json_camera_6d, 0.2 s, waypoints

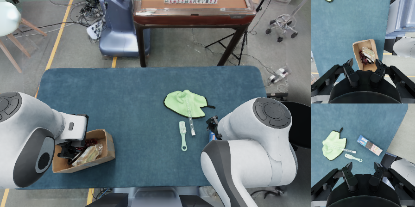R 229 138 605, 1 37 93, 38 86 -35, 73. L -285 133 577, -3 39 92, 2 92 -39, 76. Camera 869, 0 -38 -92
{"right": {"position": [0.229, 0.138, 0.605], "rotation": [0.925, -0.359, 0.129, 0.381, 0.857, -0.348], "gripper": 0.073}, "left": {"position": [-0.285, 0.133, 0.577], "rotation": [0.999, -0.008, 0.034, 0.020, 0.921, -0.390], "gripper": 0.076}}

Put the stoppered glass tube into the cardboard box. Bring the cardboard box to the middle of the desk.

{"right": {"position": [0.227, 0.133, 0.633], "rotation": [0.849, -0.499, 0.174, 0.528, 0.788, -0.317], "gripper": 0.066}, "left": {"position": [-0.296, 0.132, 0.589], "rotation": [0.999, -0.037, 0.035, 0.047, 0.924, -0.381], "gripper": 0.071}}
